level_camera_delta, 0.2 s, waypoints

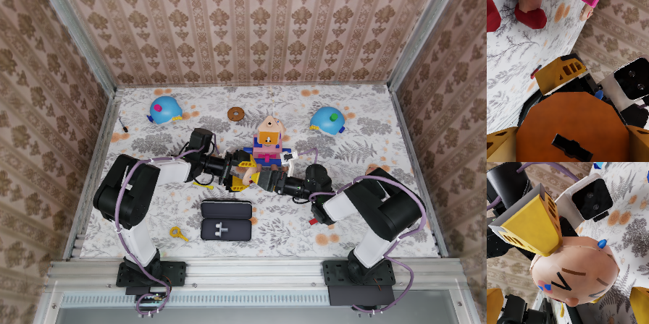R 25 829 411, -93 13 34, 26 89 38, 91. L -3 839 428, 95 27 -14, 30 -85 44, 70. Camera 958, -2 87 49, 100 3 0

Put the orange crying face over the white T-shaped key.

R494507506500502500501 L500500500500500500459
